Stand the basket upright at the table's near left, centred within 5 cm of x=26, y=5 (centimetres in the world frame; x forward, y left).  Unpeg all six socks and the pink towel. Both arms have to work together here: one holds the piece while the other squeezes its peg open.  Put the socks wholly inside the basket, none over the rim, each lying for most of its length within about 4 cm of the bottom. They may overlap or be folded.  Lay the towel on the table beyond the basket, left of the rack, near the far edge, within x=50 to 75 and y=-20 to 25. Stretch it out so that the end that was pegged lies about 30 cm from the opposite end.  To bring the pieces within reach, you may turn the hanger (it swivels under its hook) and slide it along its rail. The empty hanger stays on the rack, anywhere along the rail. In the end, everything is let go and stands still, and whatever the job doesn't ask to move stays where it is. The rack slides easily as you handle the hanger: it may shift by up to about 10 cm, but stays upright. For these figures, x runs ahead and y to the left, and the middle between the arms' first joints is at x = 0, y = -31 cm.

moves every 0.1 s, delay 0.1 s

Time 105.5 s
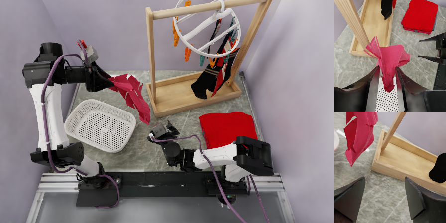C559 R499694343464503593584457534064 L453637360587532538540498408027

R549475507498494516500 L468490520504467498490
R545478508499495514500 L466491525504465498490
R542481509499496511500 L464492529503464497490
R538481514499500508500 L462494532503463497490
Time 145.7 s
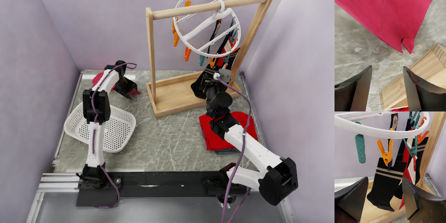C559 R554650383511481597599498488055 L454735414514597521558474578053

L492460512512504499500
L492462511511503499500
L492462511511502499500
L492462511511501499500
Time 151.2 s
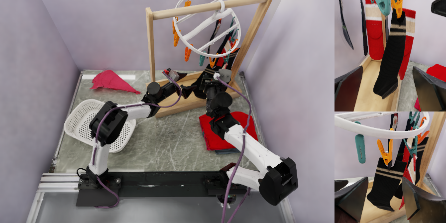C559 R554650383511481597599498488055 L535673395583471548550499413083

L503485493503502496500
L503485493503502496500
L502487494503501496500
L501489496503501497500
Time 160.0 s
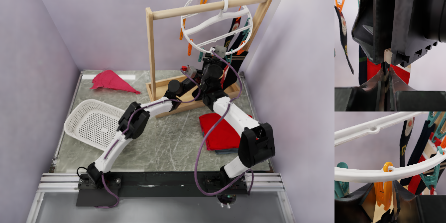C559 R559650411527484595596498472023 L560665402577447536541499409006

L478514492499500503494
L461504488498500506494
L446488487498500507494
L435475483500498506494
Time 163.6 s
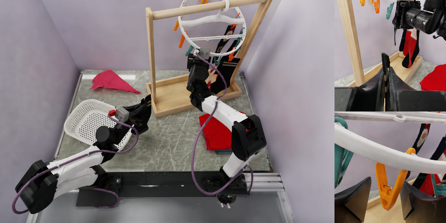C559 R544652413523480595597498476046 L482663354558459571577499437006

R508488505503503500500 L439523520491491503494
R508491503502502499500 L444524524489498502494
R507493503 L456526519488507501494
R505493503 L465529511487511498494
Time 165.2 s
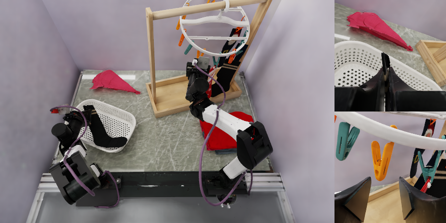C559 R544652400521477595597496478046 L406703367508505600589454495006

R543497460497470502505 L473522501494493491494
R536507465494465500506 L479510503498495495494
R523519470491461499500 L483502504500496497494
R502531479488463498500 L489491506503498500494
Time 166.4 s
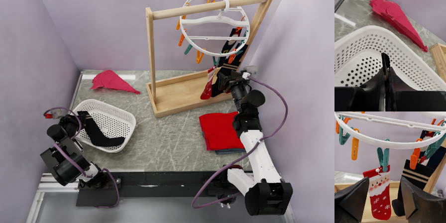C559 R567646382478478595598498522052 L395713367497514599583445511006

R498508499497499502500 L502498501
R499503499 L503499500
L503500500
L502501500
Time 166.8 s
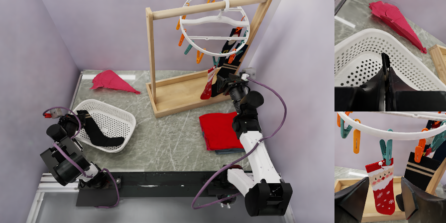C559 R566649382477481595597501524052 L395712367497513599583445510006

hold
hold
hold
hold
hold
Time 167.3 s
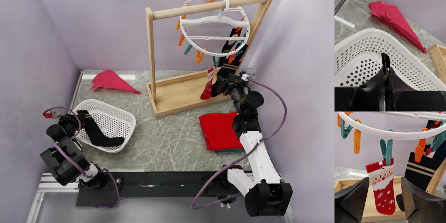C559 R566649382476481595597501524052 L395712367497513599583445509006

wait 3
L500501500500500500518
L500501499500500500518
L500501499500500500517
hold
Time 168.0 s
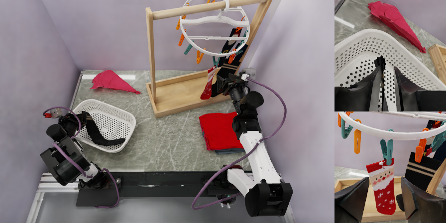C559 R566649382476481595597501524052 L395711367498513599583445509022

L501502500
L501502500
L501502499
hold
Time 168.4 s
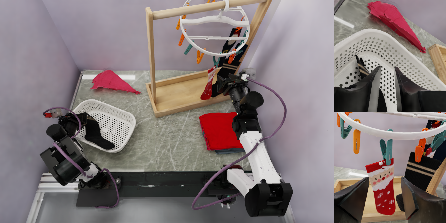C559 R566649382477481595597501524052 L395711367498513599583445509024

hold
L498499495497499500500
L496496491496498501500
L491490481491495502500
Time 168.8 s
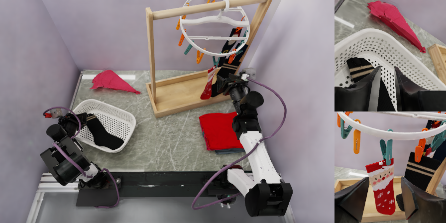C559 R566649382477481595597501524052 L396711367498513599583444509024

L485484473488492504500
L492475477488495509507
L504472482488500511507
L525469496490508515517
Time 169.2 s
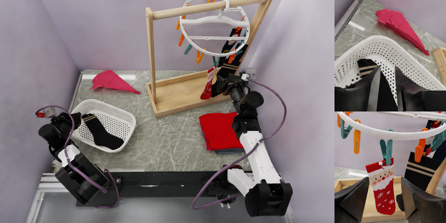C559 R566649382477481595597501524052 L392702362491515598586451515025

L538464506493513520513
L554463513497518521519
L559464513501518521511
L564475510503515516514
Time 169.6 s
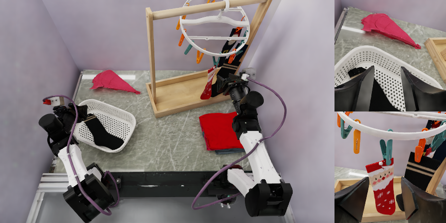C559 R566649382477481595597501524052 L403687363502515599595469502045

L568482509506513512508
L571486509508512508512
L569487510509510507507
L567489513510509506512
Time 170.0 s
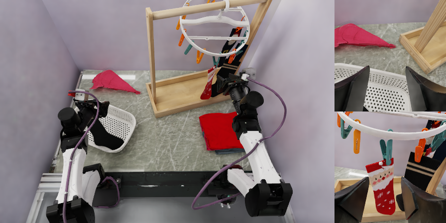C559 R566649382477481595597501524052 L430679366526510596595482476060

L566490514511508505507
L566490518512507505512
L566487519514508504507
L567481522515510502510
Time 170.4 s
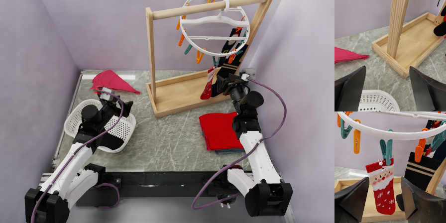C559 R566649382477481595597501524052 L457677368546504589588489455073

L567472525517512499506
L570462530519517494500
L573455532520521490500
L576458534519526488500
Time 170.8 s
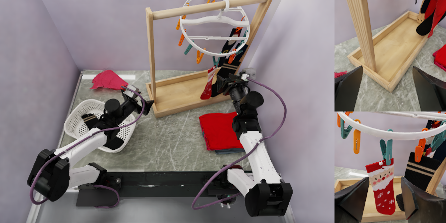C559 R566649382477481595597501524052 L481680374560502580580494440083

L580461531517530486500
L583462527516534485500
L584463524514536484500
L580466519513536485500
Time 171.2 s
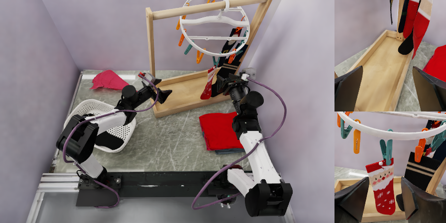C559 R566649382477481595597501524052 L507676390580486559559495419083

L575470516511535486500
L556476506508528490500
L540481500505522493500
L521486493502514496500
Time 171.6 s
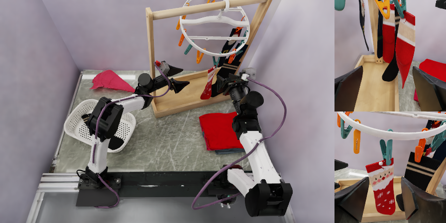C559 R566649382477481595597501524052 L528671399590471533534498406083

L511486493501508497500
L506491494500504498500
L504494496
L504495498
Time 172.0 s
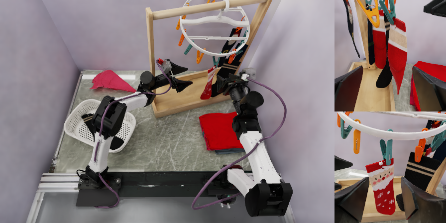C559 R566649382477481595597501524052 L532668397592468521522500403083

L504495499
L503495499
L502497500
hold
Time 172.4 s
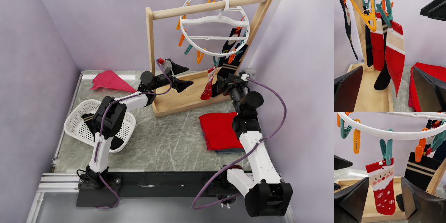C559 R566649382477481595597501524052 L533667396592467520521500402083

L500501503
L500501503
L500501503
L500502502
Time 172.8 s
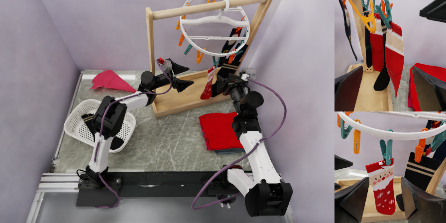C559 R566649382477481595597501524052 L533667396592467519521500402083

L499502502
L499502502
L500502502
L500502502
L500502501
L500502501
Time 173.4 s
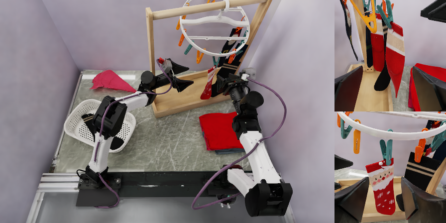C559 R566649382477481595597501524052 L533667396592467520521500402083

hold
hold
R497500505500505500500 L507500499501499497500
R494501510499511500500 L513498498502498494500
R487502522498525500500 L529495496504496487500
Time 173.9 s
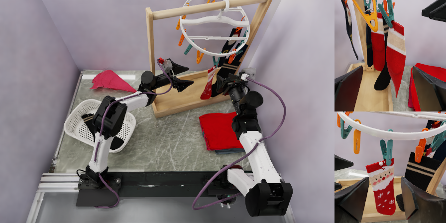C559 R566649382477481595597501523052 L533667397592467521522499402083

R488500531498538499500 L541489494506495481500
R496491535500543499500 L545482496507495480500
R511481535503546500500 L542479499506495482500
R528475530505538501500 L533477506505495487500
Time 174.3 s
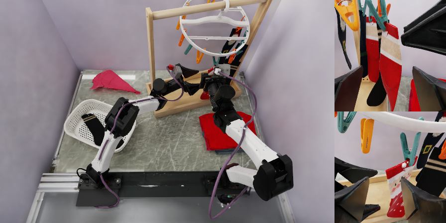C559 R551656392496489599600497504052 L548670395587456522524498403083

R532468527507529503500 L527475511504495491500
R528469522507518503500 L525480513503496495500
R522472522505510503500 L527489514501497498500
R518479518504506502500 L524498510
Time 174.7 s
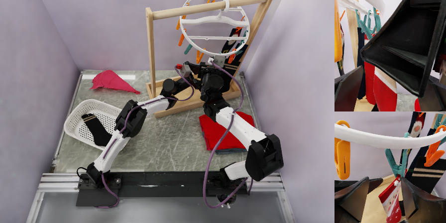C559 R556653401521486597597496478052 L558663398581446523527500404083

R513484515502503501500 L520503507
R507488509 L512505504499499503460
R504487505 L505502503500498502460
R504487503 L501500502501498502460
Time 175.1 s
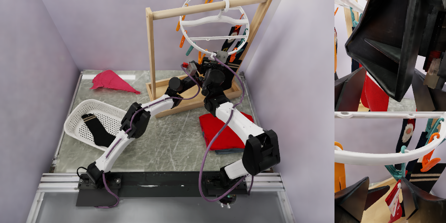C559 R559651405526485596596497474052 L564663400581446523527498404073

R504488502 L500498501502499501460
R504488502 L500498500502499501460
R503488502 L499496499502499500475
R500491500 L496498505
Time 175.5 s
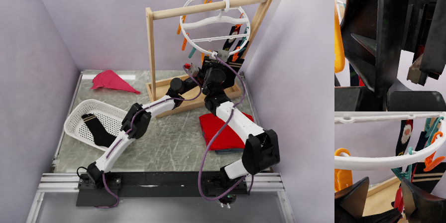C559 R561650406527484595596497472052 L566664398582447522526499403000

R498495500 L495497505
R499498500 L495497504
L496497503
R500498499 L498497501
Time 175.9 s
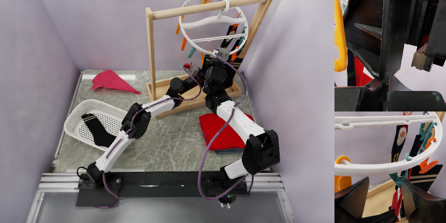C559 R561649406526484595596497473052 L565664399582447524527499404000

R500498499 L499497499
R500497499 L500497497
R501497499 L501497497
R501497499 L500497497
R501498499 L500497498
R501498499 L500498498
R501498499 L500498498
R501498499 L500498498
R500498499 L500498498
R500498499 L500498498
R500498499 L500498498
R500499495 L497498497500501500521
R499500491501498500500 L494498496500501500521
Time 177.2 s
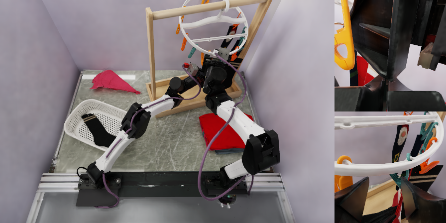C559 R561648406526484595596497473052 L565664400581447524528499404001

R498503481502496500500 L485498493500499501540
R495508473501493500500 L477493490501498501540
R493516469500491499500 L469488485501493502540
R489517469500489499500 L464481483502488503523
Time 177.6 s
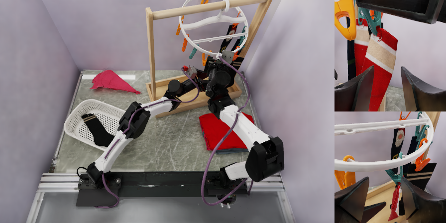C559 R562646400524481595597500475052 L562670398584453527529496404053

R487519472499489498500 L462482483502483504515
R487521474499489498500 L463484484502481505509
R487520481498491498500 L467490487501480506512
R489521488497492498500 L471499488499481507507
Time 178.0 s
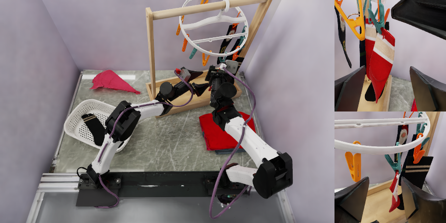C559 R561646390516478596599501484052 L550667393582458539542497409075

R490519496497495498500 L481503490499485506507
R491522501496496497500 L487507493498489506500
R492523503495497497500 L494507499499493504500
R492521503495497497500 L497509501498495504500
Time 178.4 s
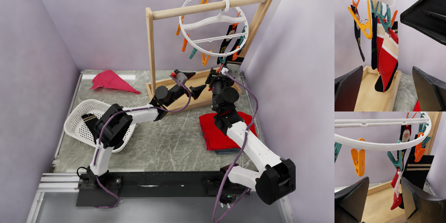C559 R560645387512477596599501488052 L543665389578462550554499416083

R493520503496498497500 L500507501499497502500
R493520503495498497500 L501506499
R494518503496499498500 L502504498
R496512503497499498500 L503504497
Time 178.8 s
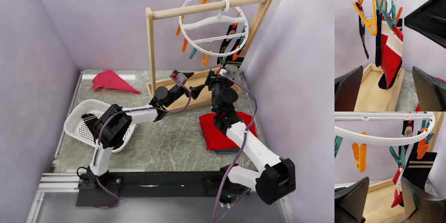C559 R559648387511478597599500489052 L542666390576463553557500418083

R498509503 L503503497
R499506502 L502503498
R500503501 L501502499
hold
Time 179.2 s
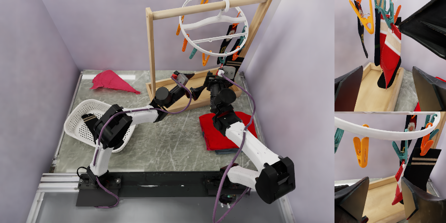C559 R558650387509480598599499490052 L543667389577464553557500418083

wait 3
R507500507 L508498502502501497500
R513500513499499500500 L516497504504501494500
R523499526498498500500 L534495509508501489500
R532495536497497501500 L549494515511500484500
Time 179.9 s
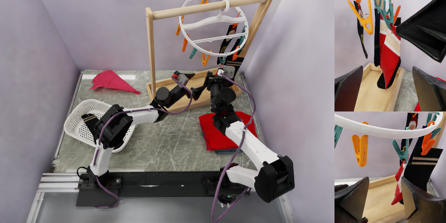C559 R558652388509481598600498491052 L543667389577463553557500418083

R523487539499496502500 L553498522509500487500
R510480538501494503500 L547501525505499491500
R499478532503494503500 L537496527503499495500
R496478529503495503500 L532493528501498497500
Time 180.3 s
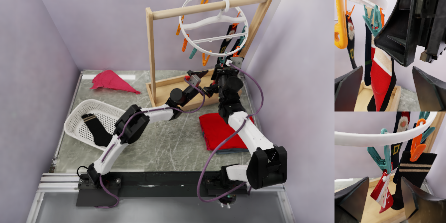C559 R569654401509487599599497490052 L561665395571448547555500417083

R500478522503498502500 L526501523
R502481516503499502500 L522511518498499502500
R501487508 L515516511497500503460
R503486504 L510516508498500503460
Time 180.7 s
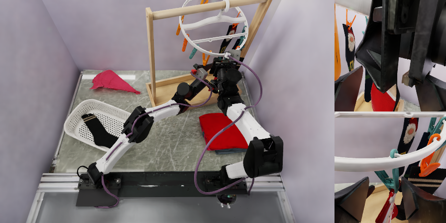C559 R567652408506486599600497494052 L567660400569445547557500418078

R504485501503500502500 L506513505498500502460
R504485501503500502500 L503509505499500500460
R504485501503501502500 L503508505499500500460
R504486501502501502500 L502507505500500499475
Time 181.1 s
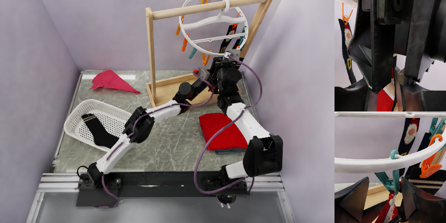C559 R567652409505486599600497494052 L569662401571448548556501417025

R501490501 L505505499
R501493501 L505506498
R501495500 L504507498
R500497500 L503504497
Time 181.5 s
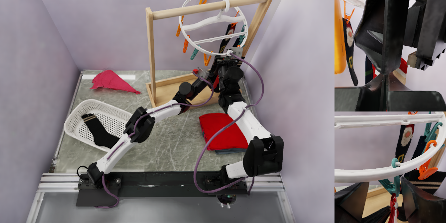C559 R568649409506485599600499493052 L569663403569447550558499419000

L501500497
L500497498
L499497499
L499497500
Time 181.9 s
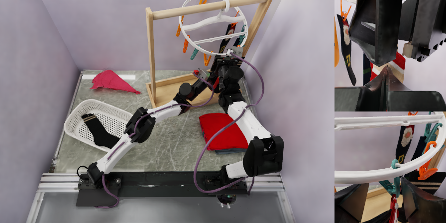C559 R568649409506485599600499493052 L570665402570448548557500418000

L499497500
L499498500
L499498500
L499498500
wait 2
L495499498
L491500495
L482502489
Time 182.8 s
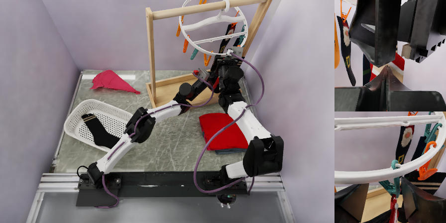C559 R568649409506485599600499493052 L569665402570447548557500418000

L473497483
R498499500501498500500 L463482480502499498533
R495499500501497500500 L457467479504498496533
R489498498501494500495 L456465482505497495540
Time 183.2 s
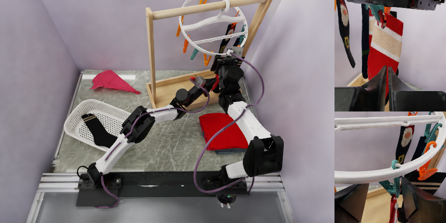C559 R568649409506485599600499493052 L566676399573455551557499418004

R482498497501492500495 L457474486504497496540
R479497495501490500500 L464483493503496498540
R476497494501489500500 L470490499502496499532
R482497495501490500500 L479490502502497499513
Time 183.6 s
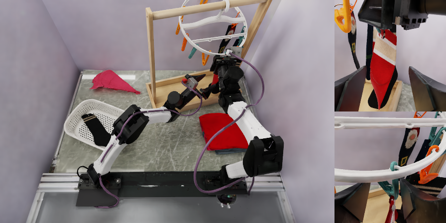C559 R565649409501485599600499498048 L556670393571452551557499418074

R490497497500491501500 L485489501502498499506
R497497497500494501500 L487487501
R501497498500496501500 L488488501
R502497498 L488488501
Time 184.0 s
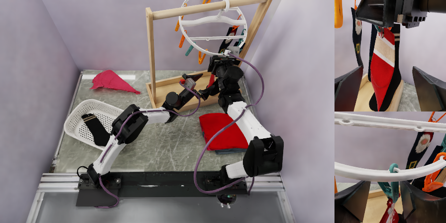C559 R562649409494485599600499506048 L554671393571451551558499418083

R501497497 L488488501
R500497497 L489488502
R500498497 L493490501
R500498497 L497496501
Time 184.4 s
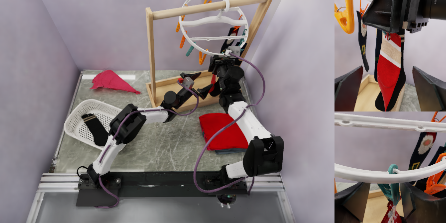C559 R562649409493485599600499507048 L551668393570450551559500419083

R500498497 L501504500
R501498497 L503508500
R501498497 L502507500
R501497497 L502505500
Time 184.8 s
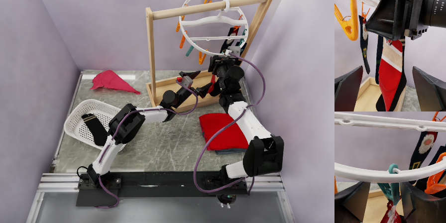C559 R562649409492485599600499508048 L551666393569449551559500419083

R500496497 L502506500
R500497498 L502504500
L502504500
L502504500
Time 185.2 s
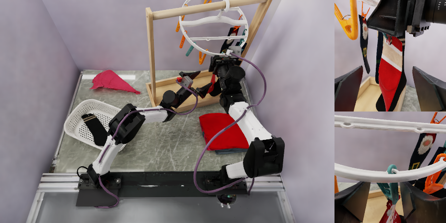C559 R562648409492484598600500508048 L551666393570449551559500419083

L502504500
L502504500
L502504501
L501504501
L501504501
L501504501
L501504501
R502501500500497500500 L506503502500498499500
R504501499500493500500 L511502504501496498500
R505501498500491500500 L521501508503492496500
R505501497500490500500 L530496511505489493500
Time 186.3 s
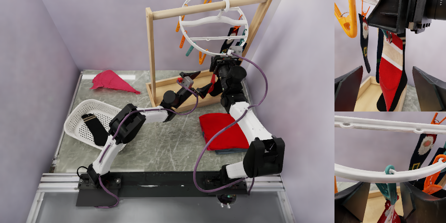C559 R564648409490484598600500510048 L552668394569449551560501420083

R499502497500491500500 L531493513504490493500
R496502497500493500500 L527493516502492495500
R495503497500496500500 L519494521500494497500
R496503498 L516492524499495498500
